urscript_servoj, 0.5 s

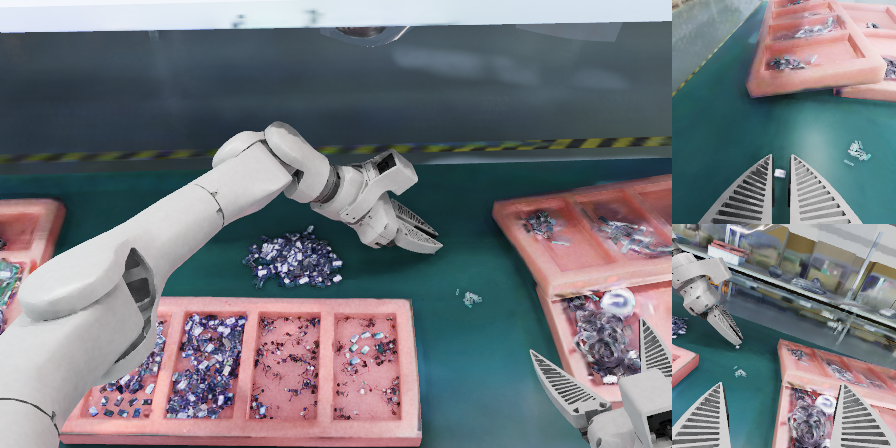R joints -156 6 5 -167 -21 -23 17, 360 -258 164, 93 0 -37, 12 -94 31, 119. L joints 20 18 75 -54 -35 22 -49, 634 -118 35, 13 -71 -70, -98 -18 0, 16. Camera 10 46 796, 66 -1 -75, -3 -100 -1
servoj([-2.7270, 0.1085, 0.0856, -2.9234, -0.3641, -0.4033, 0.2924]) # right
rq_move(3) # right
servoj([0.3406, 0.3085, 1.3155, -0.9340, -0.6026, 0.3765, -0.8537]) # left
rq_move(220) # left

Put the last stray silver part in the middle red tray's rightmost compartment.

servoj([0.3418, 0.2574, 1.3229, -0.8334, -0.5902, 0.3257, -0.8769]) # left
rq_move(217) # left
